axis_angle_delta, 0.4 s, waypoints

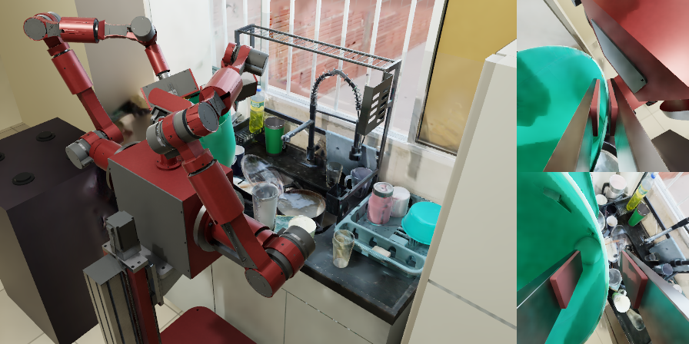R 284 47 486, 38 43 -82, 87 -47 16, 40. L 158 106 465, -13 -63 -76, -82 50 -27, 7. Camera -634 -850 1125, 63 53 -56, 64 -76 0

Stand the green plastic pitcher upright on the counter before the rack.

right position: 0.0 0.0 0.1; rotation: 0.10 -0.99 -0.10 0.2; gripper: 0.0
left position: 0.1 0.0 -0.1; rotation: 0.60 0.71 0.38 0.3; gripper: 0.0
